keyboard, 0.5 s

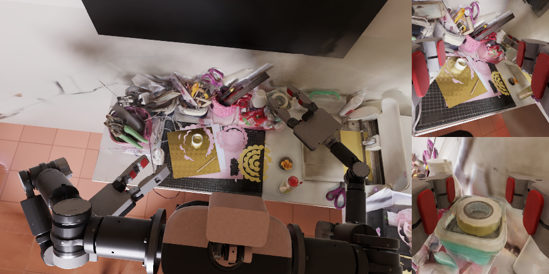R 321 1122 578, -57 18 80, 81 -3 59, 81. L -167 1066 271, 64 24 73, 71 -55 -44, 106. Camera 1296, 1 94 33, 100 -1 0

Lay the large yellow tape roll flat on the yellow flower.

R> f5 x1
